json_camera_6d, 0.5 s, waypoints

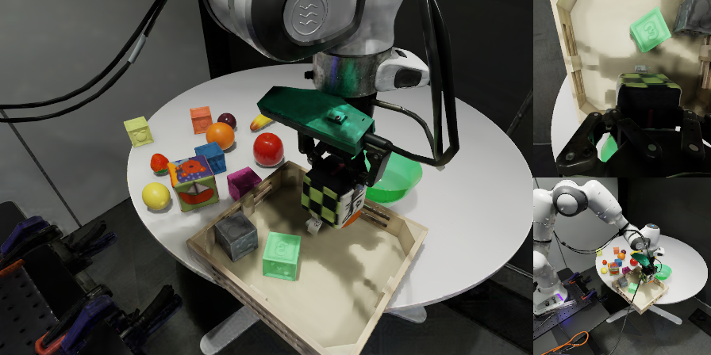R 110 11 484, 5 76 65, -70 -43 56, 68. Camera 461, -2 -75 -66
{"arm": {"position": [0.110, 0.011, 0.484], "rotation": [-0.708, 0.488, -0.511, -0.704, -0.432, 0.563], "gripper": 0.068}}

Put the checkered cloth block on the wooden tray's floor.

{"arm": {"position": [0.123, 0.019, 0.494], "rotation": [-0.686, 0.491, -0.537, -0.727, -0.440, 0.526], "gripper": 0.028}}
